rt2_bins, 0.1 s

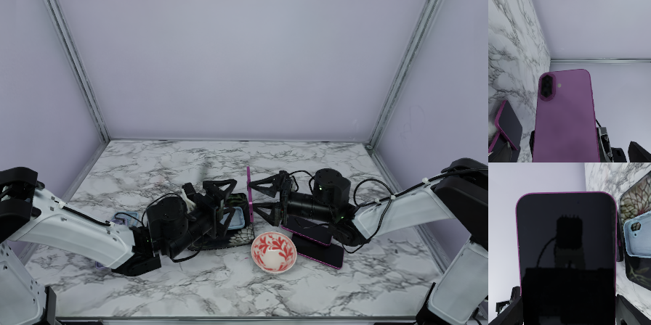R 268 -35 174, 33 94 -10, -9 -8 -99, 72. L 254 24 182, 75 -65 -7, 5 -5 100, 94. Camera -175 0 652, 77 -1 -64, 0 -100 2

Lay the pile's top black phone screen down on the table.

0 128 128 128 128 128 128 107 128 128 128 128 127 129 0
